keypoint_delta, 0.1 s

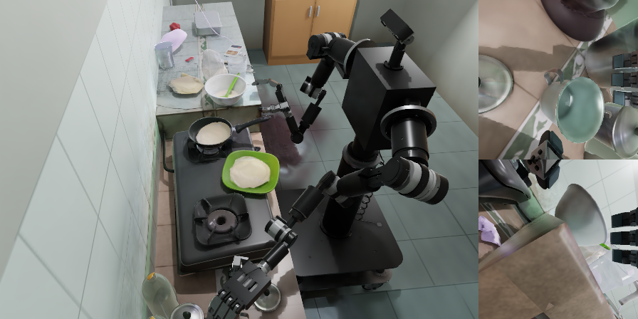R 109 1079 1521, -93 37 -8, 20 28 -94, 114, tips -112 -40 144, -161 -173 131, -136 -195 131, -109 -214 123. L -29 1184 481, -3 100 2, -11 2 -99, 114, tips -114 43 143, -160 173 128, -133 193 128, -107 213 121. Camera 1310, 0 71 71, 100 0 0

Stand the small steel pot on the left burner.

R500500500500500500500500500i500500500m500500500r500500500 L500510500500500499500502499t500500500m500500500r500500500
